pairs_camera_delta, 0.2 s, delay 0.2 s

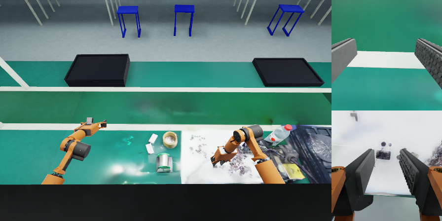R 289 295 881, 1 60 80, 99 -8 6, 34. L -397 64 941, -1 -22 98, 100 -1 0, 72. Base. Camera 925, 0 -59 -81

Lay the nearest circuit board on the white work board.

R: position x=+88 y=+15 z=-24 rotation rx=-0.2 ry=-12.9 rz=-16.7 grip=+1 | L: position x=+0 y=+0 z=+0
